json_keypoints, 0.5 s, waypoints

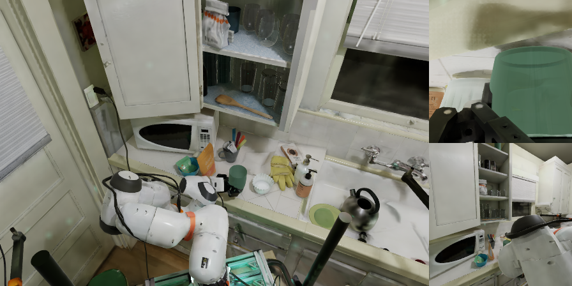R 427 -241 35, 22 -83 -51, 96 26 0, 71. Camera -440 91 1193, 71 -17 -68, -24 -97 0
{"arm": {"points": [400.3, -140.9, 95.7, 383.3, -252.6, 34.8, 471.2, -228.7, 34.5]}}

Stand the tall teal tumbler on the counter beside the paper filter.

{"arm": {"points": [393.7, -151.1, 92.4, 395.2, -259.2, 34.5, 444.1, -246.5, 34.1]}}
